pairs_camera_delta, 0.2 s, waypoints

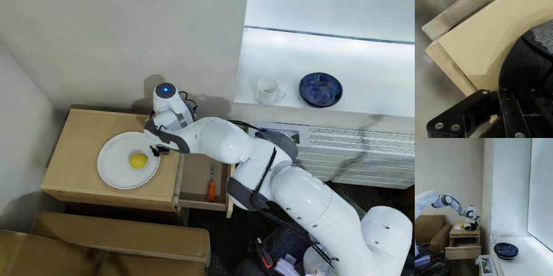R -192 -49 1266, -15 33 93, -63 70 -34, 9. Camera 1321, -1 -45 -89

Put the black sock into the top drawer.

position x=+4 y=-1 z=+2 rotation rx=+0.0 ry=+0.0 rz=-0.5 grip=-9
